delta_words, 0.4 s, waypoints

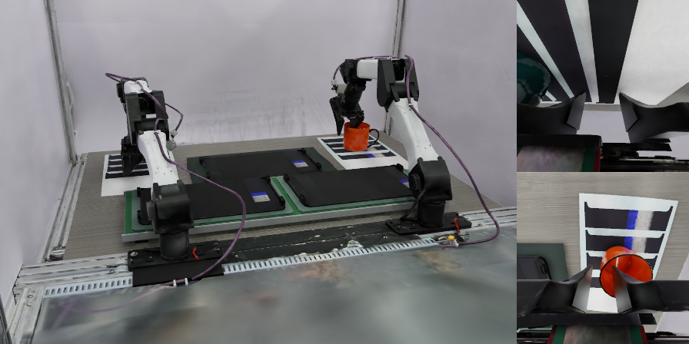R 301 493 1604, -12 86 49, 97 0 24, 42. L -396 539 1372, -1 100 2, 24 2 -97, 68. Camera 565, 0 38 93, 100 0 0

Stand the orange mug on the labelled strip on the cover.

R up 3 tipaway 0 open 1 L tipaway 0 open 1
